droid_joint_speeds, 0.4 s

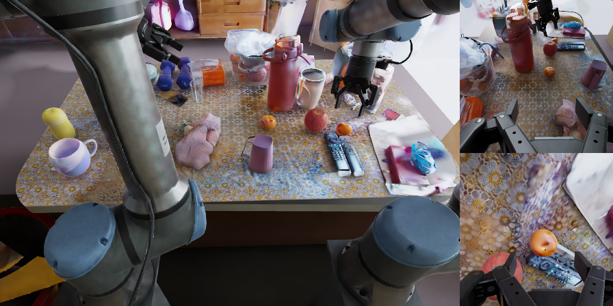R joints -87 -110 -104 -74 95 53, 488 -360 81, -31 8 -95, -75 -63 19, 77. L joints -66 -104 -97 -100 42 127, 560 168 251, -1 -82 -57, -100 0 1, 76. Camera -219 33 657, 68 -1 -73, -2 -100 -1

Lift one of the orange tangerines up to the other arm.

[0.01, -0.11, -0.23, 0.33, 0.00, 0.01, 0.13, 0.00, 0.00, 0.00, 0.00, 0.00, 0.00, 0.13]
